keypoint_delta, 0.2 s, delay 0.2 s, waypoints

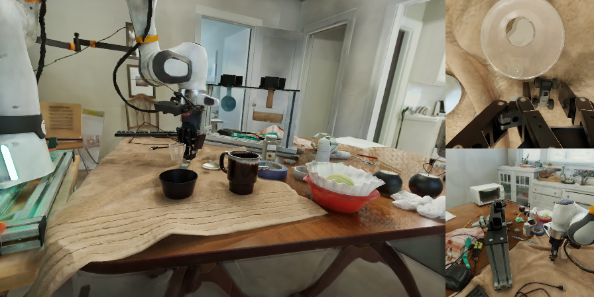R -98 198 716, 0 100 0, -67 0 74, 33. Camera 210, 2 22 97, 100 -8 0

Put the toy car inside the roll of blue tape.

R499494500479500525525500475
